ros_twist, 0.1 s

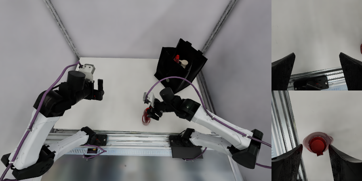R 138 -61 187, 17 74 -65, 97 -24 -2, 54. L 199 235 323, 76 -13 -63, -18 -98 -1, 86. Camera -119 11 855, 51 1 -86, 2 -100 0

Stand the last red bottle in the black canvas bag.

right_twist: {linear: {x: -0.001, y: -0.001, z: -0.005}, angular: {x: 0.03, y: 0.04, z: -0.01}}
right_gripper: {position: 0.055}
left_twist: {linear: {x: 0.000, y: 0.000, z: 0.000}, angular: {x: 0.00, y: 0.00, z: 0.00}}
left_gripper: {position: 0.086}
